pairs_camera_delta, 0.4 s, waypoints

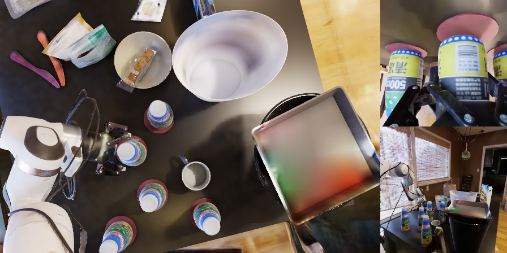R -153 75 1079, 79 20 58, 18 -98 10, 68. Camera 1153, 3 -8 -100

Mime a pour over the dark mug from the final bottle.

position x=-7 y=-7 z=+7 rotation rx=+1.2 ry=-0.4 rz=-1.4 grip=-40
